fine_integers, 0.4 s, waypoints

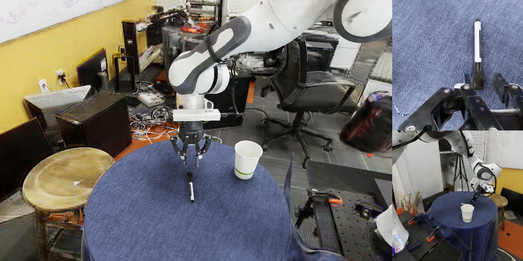R 589 -127 61, -14 45 -88, 95 30 0, 34. Camera 475 479 631, 14 -80 -58, -98 -20 4
58936,-12670,6067,-16049,-21883,-4058,3437

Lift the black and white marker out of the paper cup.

58979,-10455,2596,-15632,-22221,-3883,3408
